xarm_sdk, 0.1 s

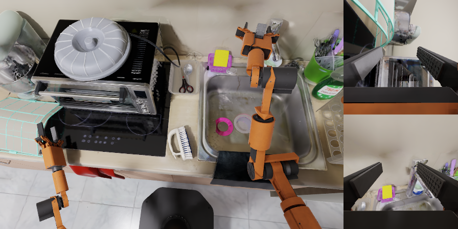R 780 -251 503, 92 -21 -33, -22 -98 2, 70. L 426 581 264, 87 48 10, -15 6 99, 71. Camera 176 -14 1037, 40 7 -91, 9 -100 -4
right.set_servo_cartesian([780.3, -251.4, 503.2, 177.1, -70.6, -9.9])
right.set_gripper_position(824)
left.set_servo_cartesian([425.5, 581.4, 263.6, 84.0, 6.9, 117.9])
left.set_gripper_position(830)

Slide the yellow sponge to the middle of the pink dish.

right.set_servo_cartesian([780.4, -231.8, 454.3, 184.4, -68.9, -15.3])
right.set_gripper_position(850)
left.set_servo_cartesian([425.5, 581.4, 263.6, 84.1, 6.9, 118.0])
left.set_gripper_position(850)
